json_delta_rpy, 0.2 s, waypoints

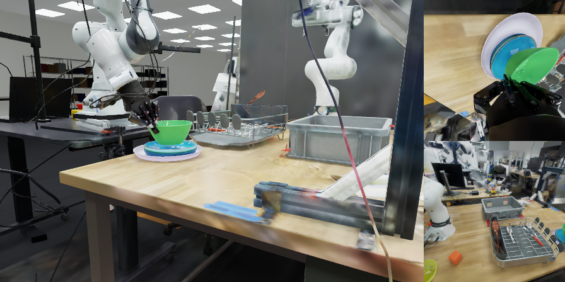R 427 -167 99, 39 32 -86, 2 93 36, 4. Camera 1098 -900 237, -52 84 -18, 85 53 0

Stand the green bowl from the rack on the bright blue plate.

{"arm": {"position": {"x": -0.3, "y": -5.8, "z": -10.3}, "rotation": {"roll": -1.6, "pitch": 0.7, "yaw": 0.0}, "grip": 0.00}}
